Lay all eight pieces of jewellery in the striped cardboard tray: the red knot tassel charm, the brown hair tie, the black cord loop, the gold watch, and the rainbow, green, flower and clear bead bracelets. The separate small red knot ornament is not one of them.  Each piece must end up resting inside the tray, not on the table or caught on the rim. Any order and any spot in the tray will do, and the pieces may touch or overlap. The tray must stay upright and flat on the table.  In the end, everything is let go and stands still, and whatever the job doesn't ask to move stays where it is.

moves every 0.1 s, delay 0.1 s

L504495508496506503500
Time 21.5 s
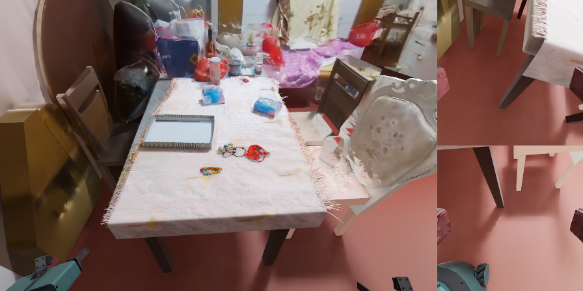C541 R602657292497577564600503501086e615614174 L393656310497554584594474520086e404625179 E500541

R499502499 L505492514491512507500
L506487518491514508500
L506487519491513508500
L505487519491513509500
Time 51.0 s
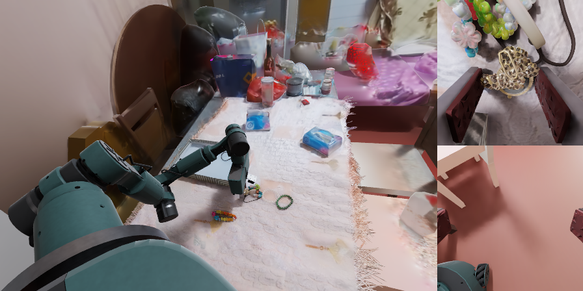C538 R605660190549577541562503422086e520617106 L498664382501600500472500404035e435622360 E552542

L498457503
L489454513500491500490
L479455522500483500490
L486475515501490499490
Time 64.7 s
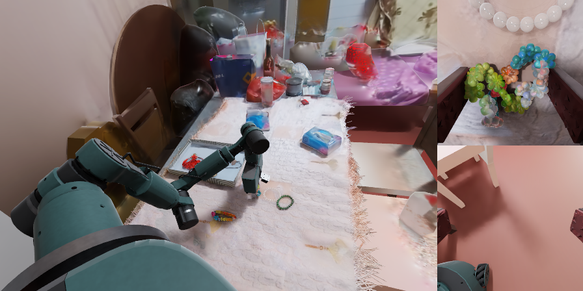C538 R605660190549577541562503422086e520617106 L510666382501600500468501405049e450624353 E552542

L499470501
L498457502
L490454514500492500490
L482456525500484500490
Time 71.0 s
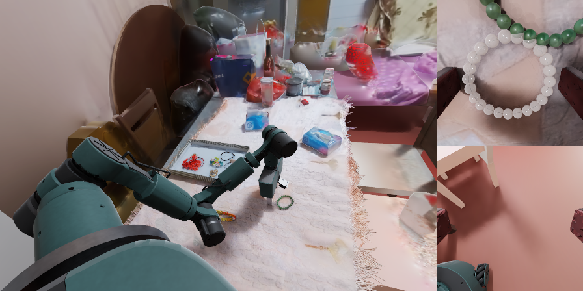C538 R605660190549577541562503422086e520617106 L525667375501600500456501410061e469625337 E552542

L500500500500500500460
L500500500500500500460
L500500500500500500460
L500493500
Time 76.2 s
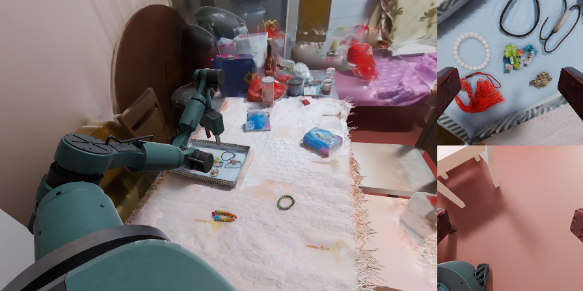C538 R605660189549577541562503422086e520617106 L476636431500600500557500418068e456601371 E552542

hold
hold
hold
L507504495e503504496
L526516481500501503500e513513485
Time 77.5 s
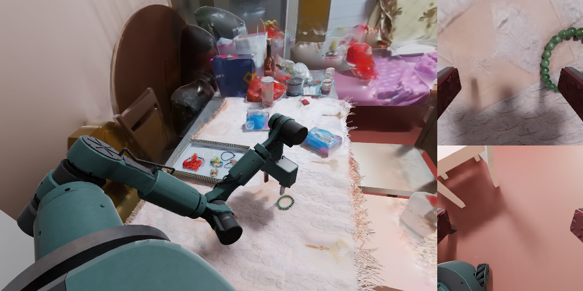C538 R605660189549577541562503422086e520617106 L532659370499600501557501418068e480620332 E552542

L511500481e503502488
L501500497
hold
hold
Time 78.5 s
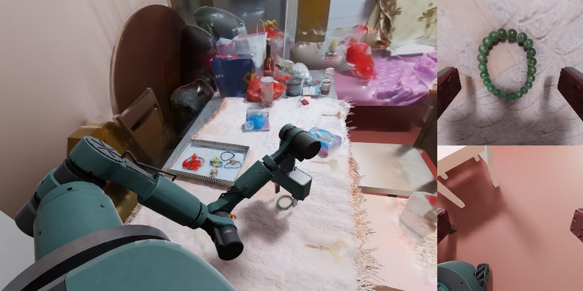C538 R605660190549577541562503422086e520617106 L535662366501600500557500418068e480621326 E552542

L500510500
L500510500
L500509500
L499507500500500500488
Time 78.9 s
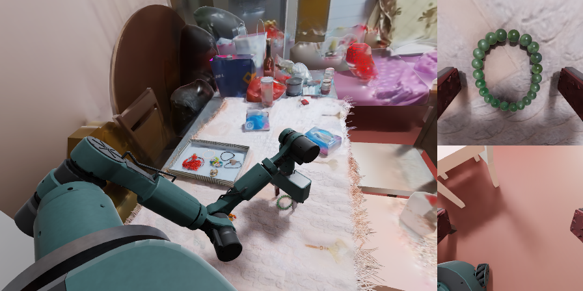C538 R605660190549577541562503422086e520617106 L535666366501600500558499418068e479622326 E552542

L499505500500500500488
L500502500500500500460
L500500500500500500460
L500500500500500500460
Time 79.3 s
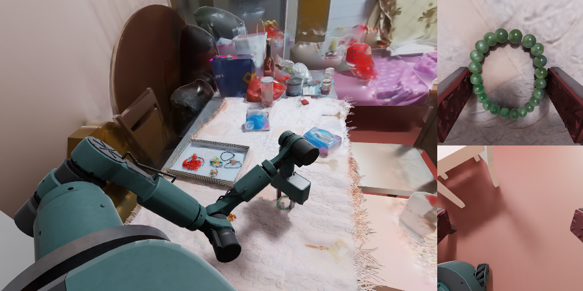C538 R605660190549577541562503422086e520617106 L535667366501600500558499418049e479623325 E552542

L500501500500500500460
L499501500500500500460
L500492500
L500485500
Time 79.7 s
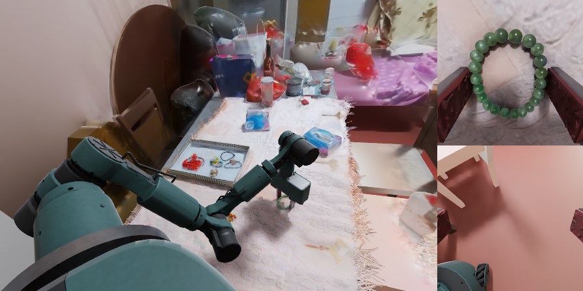C538 R605660190549577541562503422086e520617106 L534667366501600500558500418049e480622326 E552542

L499470501
L497458502
L488454511500503500490
L477457519500507500490
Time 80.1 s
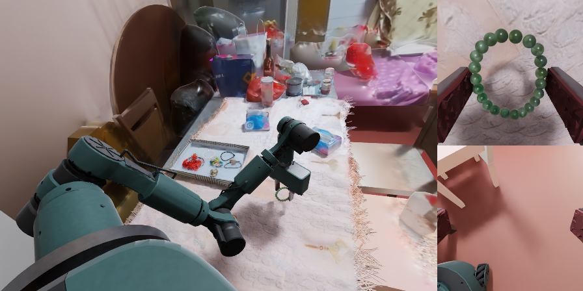C538 R605660190549577541562503422086e520617106 L532651367501600499556499417049e482619330 E552542

L469462525501504500490
L465466529
L479481518
L495495505
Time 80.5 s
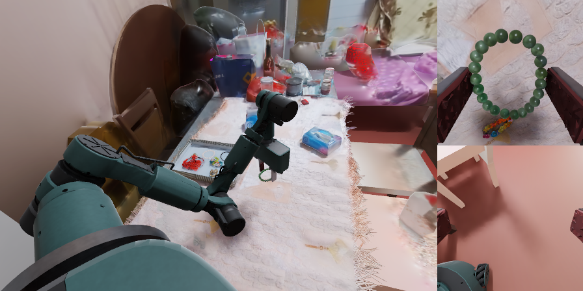C538 R605660190549577542562503422086e520617106 L519637377500600501554501416049e481616337 E552542

hold
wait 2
L490508509499501500490e492504505
L466526531498501500490e473512515
L436540554e453519524
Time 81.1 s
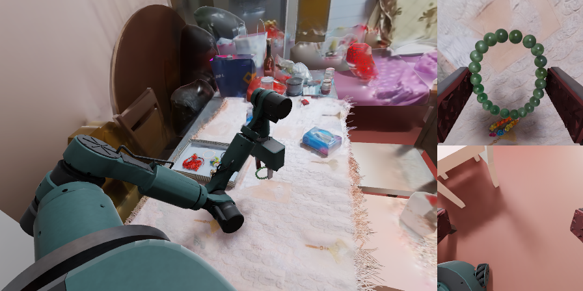C538 R605660189549577541562503422086e520617106 L514642382501600499551499414049e475617341 E552542

L417541564e441518527
L418531558501499501490e444512524
L442517539502499500490e461506515
L476506516e484502505
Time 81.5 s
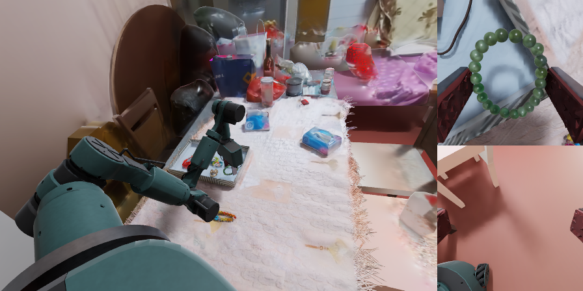C538 R605660190549577542562503422086e520617106 L482655405500600500552500415049e457623349 E552542

L496501503
hold
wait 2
L500505500
L501509499
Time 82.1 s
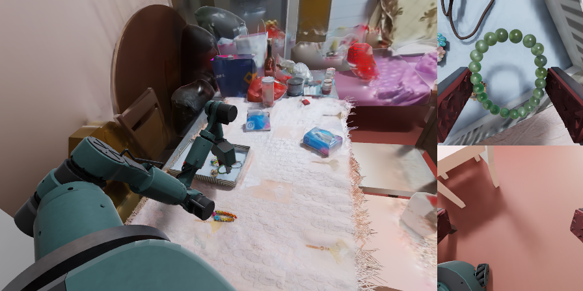C538 R605660190549577541562503422086e520617106 L482656406501600501552500415049e454624350 E552542

L501511499
L500511500
L500511500
L500511500
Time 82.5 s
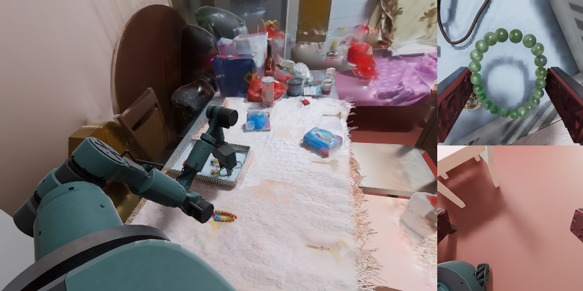C538 R605660190549577541562503422086e520617106 L482661406501600501552500415049e453625348 E552542

L500511500
L500510500
L500508500
L500506499
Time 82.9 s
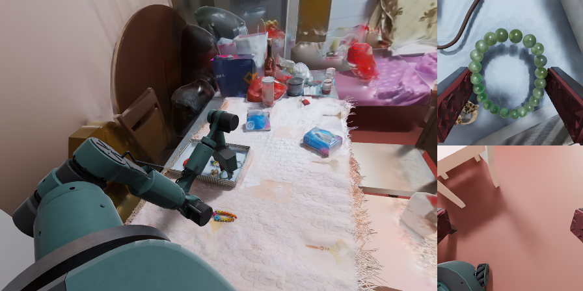C538 R605660190549577541562503422086e520617106 L483665406501600501552500415049e452626347 E552542

L500505499500500501514
L500503500500500501513
L500493501500500500509
L501485500
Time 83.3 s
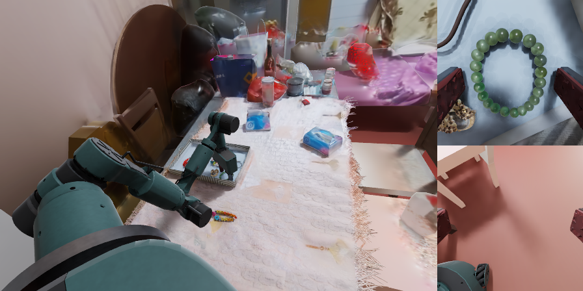C538 R605660190549577541562503422086e520617106 L482665406500600500552500415062e453625348 E552542

L501470499
L501457497
L500454484500508500491
L498456471500516500491
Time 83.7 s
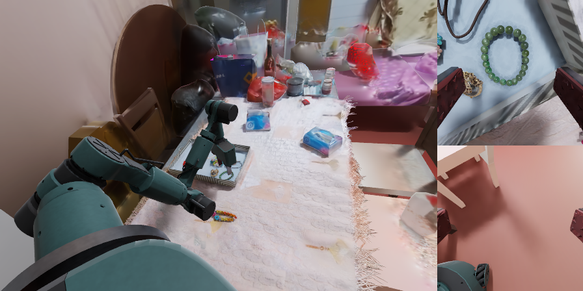C538 R605660190549577541562503422086e520617106 L482649403500600501548500412057e455623350 E552542

L499476481500510500500
L500495495
hold
hold
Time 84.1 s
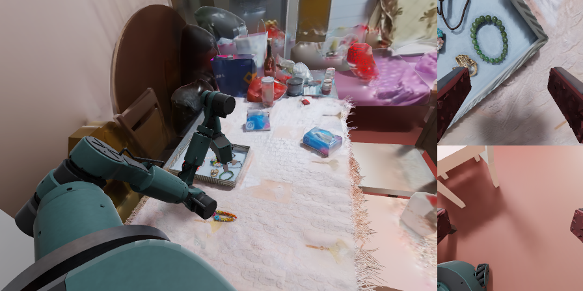C538 R605660190549577541562503422086e520617106 L482643398500600501540501408053e455623350 E552542

L500502498502502500500e495503499
L499506493505508501500e483510497
L499513482506517503500e468515494
L499520467506524503500e456519491
L498526450503529502500e448519488
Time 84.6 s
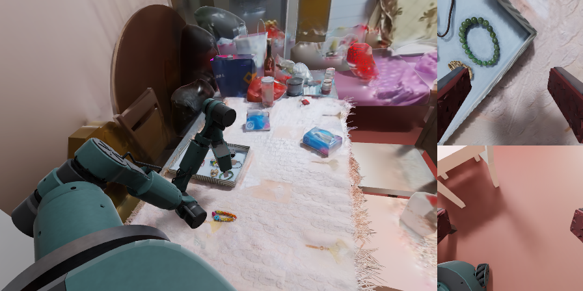C538 R605660190549577541562503422086e520617106 L482648390499600509518509402053e444627348 E552542

L494529434498531502500e447515487
L490527427494529502500e451510487
L487520434492524501500e461506489
L489512457493515500500e476503492
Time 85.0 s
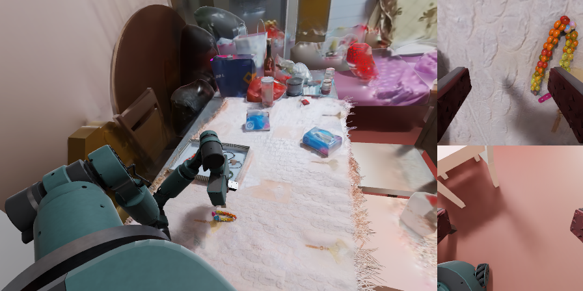C538 R605660190549577541562503422086e520617106 L480658361501600503476503403053e427633343 E552542

L494505483497505500500e490501497
L498501497
hold
hold
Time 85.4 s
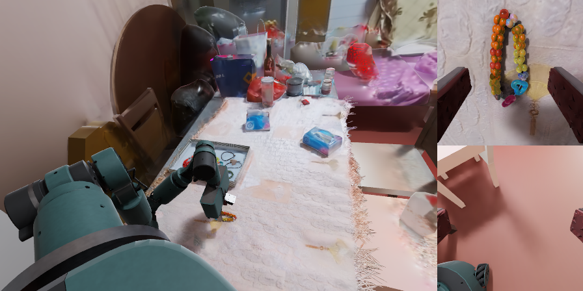C538 R605660190549577541562503422086e520617106 L478659357501600500472500404053e422633341 E552542

hold
L500506500
L501511500
L500513500
L499513500
L499512500
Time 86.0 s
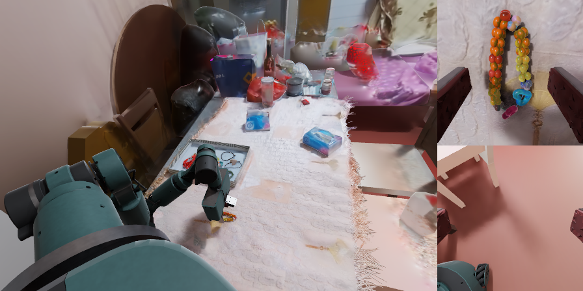C538 R605660190549577541562503422086e520617106 L479663357502600500472500404053e420633340 E552542

L499510500
L500507500500500501484
L500504500500500501484
L500502500500500500460
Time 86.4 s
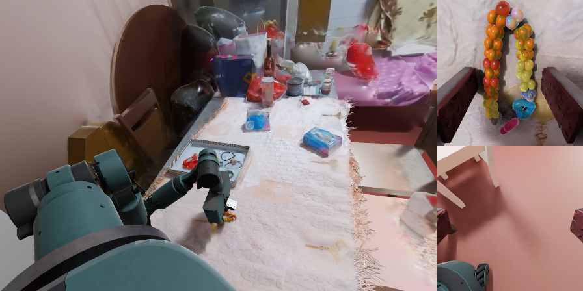C538 R605660190549577541562503422086e520617106 L478667357500600500472500404039e418634339 E552542

L500501500500500500460
L500500500500500500471
L500500500500500500471
L500500500500500500471
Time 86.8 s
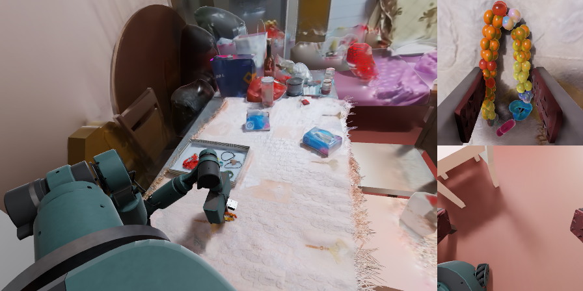C538 R605660190549577541562503422086e520617106 L478667357501600500472500404029e419634340 E552542

L500493500
L500485500
L500469501
L499457503
L496455517500491500490
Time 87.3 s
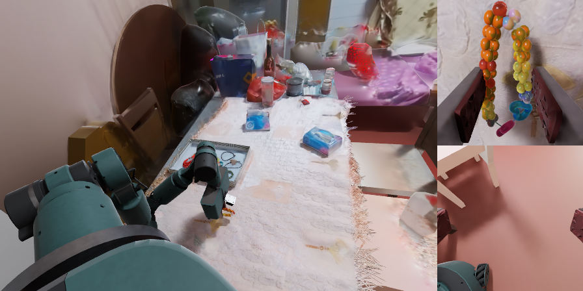C538 R605660190549577541562503422086e520617106 L477656357500600500472500404029e424632344 E552542

L492457530501483500490
L489461537501482499490e514481529
L487465542500481499490e504476534
L492480526500490500490
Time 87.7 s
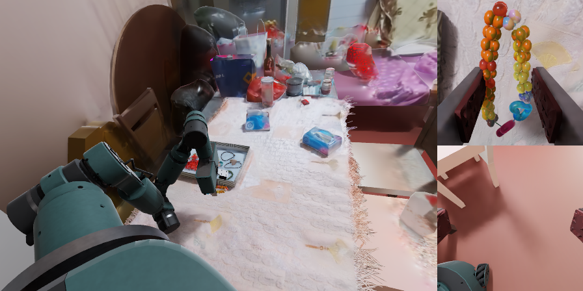C538 R605660190549577541562503422086e520617106 L473639372500600500499500400029e432627352 E552542

L499494507
hold
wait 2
L500501504500499500490e500500500
L502504513500496499490e499500500
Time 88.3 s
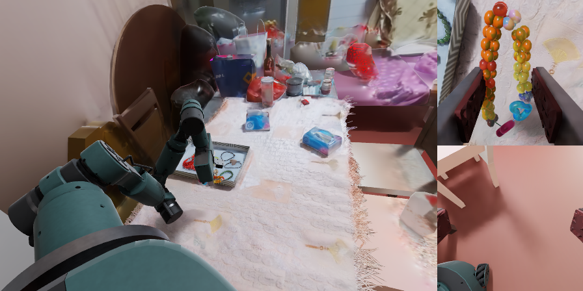C538 R605660190549577541562503422086e520617106 L472638375500600500501500400029e432624356 E552542

L503508525500493499490e499499501
L501513536500491499490e499498501
L497516544500489498490e499498501
L490520550500488499490e500498502
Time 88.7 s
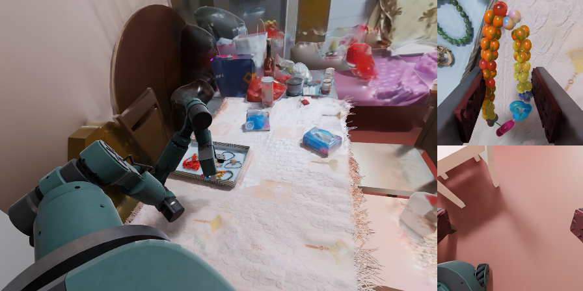C538 R605660190549577541562503422086e520617106 L473643389502600500513499401029e432624356 E552542

L483523551500489500490e500497502
L478524549500489500490e500497502
L474524543500491501490e500498502
L474522534500493501490e500498501
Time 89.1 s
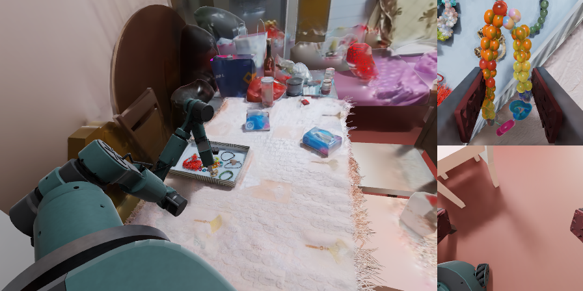C538 R605660190549577541562503422086e520617106 L464654410501600500527499404029e432623357 E552542

L478518524500495501490e500499500
L486511514500497501490e500500500
L494504505e500500500
hold
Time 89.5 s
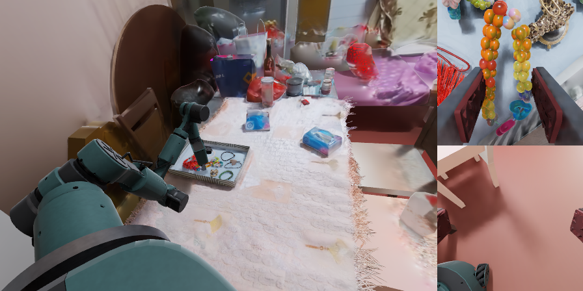C538 R605660190549577541562503422086e520617106 L457659416500600500532500405029e432622357 E552542

hold
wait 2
L500504500
L500508500
L500509500
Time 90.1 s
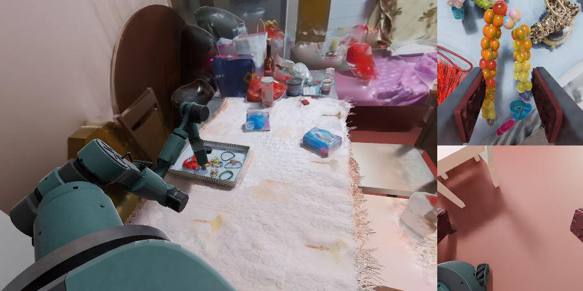C538 R605660190549577541562503422086e520617106 L457660417500600500532500405029e432622357 E552542

L500510500
L500510500
L500510500
L500508500
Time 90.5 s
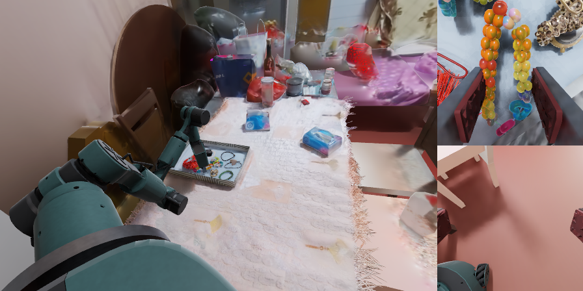C538 R605660190549577541562503422086e520617106 L457664417500600500533500405029e431623356 E552542

L500506500
L500504500501499500514
L500503500501499500514
L500494499500500500510
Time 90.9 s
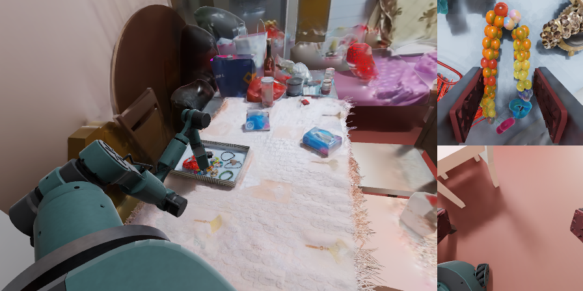C538 R605660190549577541562503422086e520617106 L457666417500600501533501406043e431624355 E552542

L500486500
L501473500
L501462498
L505454491500500500540
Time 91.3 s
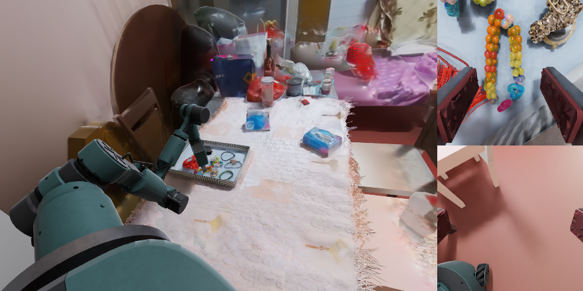C538 R605660190549577541562503422086e520617106 L457656416500600501533500405043e433622358 E552542

L509450485500500500540
L514452477500500500528
L517456471501500500509
L516463472
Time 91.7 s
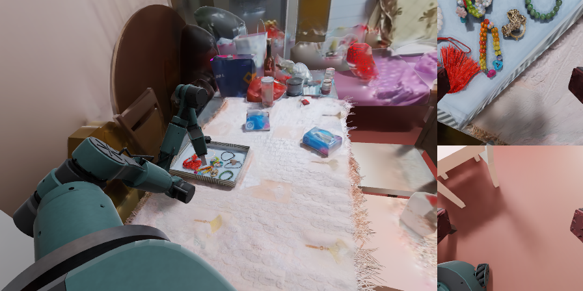C538 R605660190549577541562503422086e520617106 L462635407500600501533501406085e440618362 E552542

L515469474
L509483486
L503497498
hold
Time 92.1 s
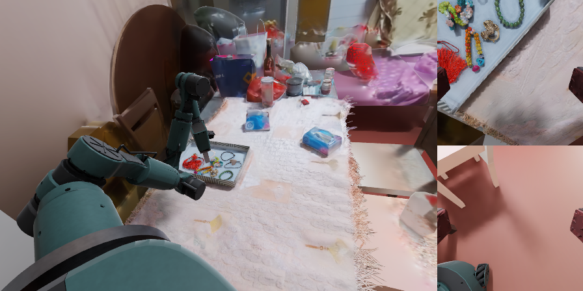C538 R605660190549577541562503422086e520617106 L466627400500600501533501405085e447616362 E552542

hold
hold
hold
hold
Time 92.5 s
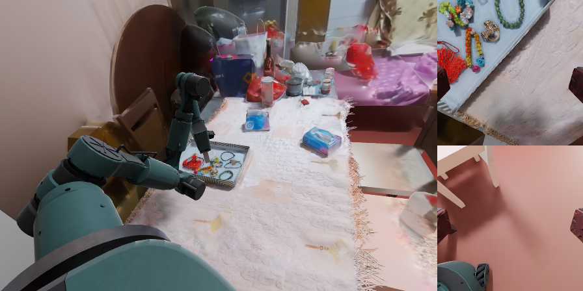C538 R605660190549577541562503422086e520617106 L466627400500600501533501405085e447616362 E552542

hold
hold
hold
hold
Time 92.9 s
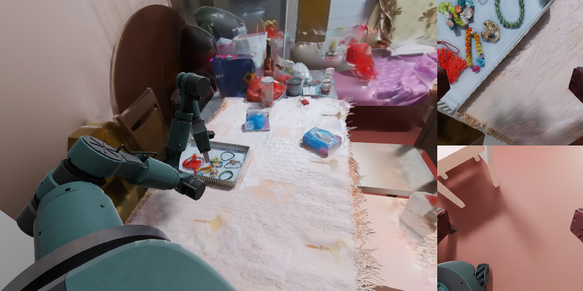C538 R605660190549577541562503422086e520617106 L466627400500600501533501405085e447616362 E552542

hold
hold
hold
hold
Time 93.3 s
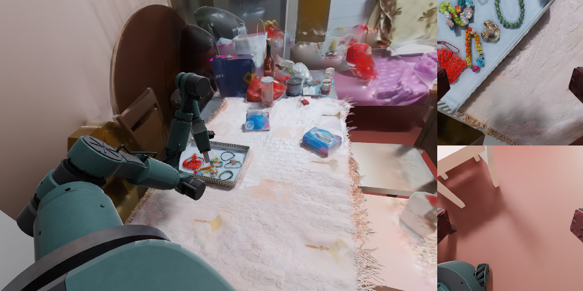C538 R605660190549577541562503422086e520617106 L466627400500600501533501405085e447616362 E552542

done
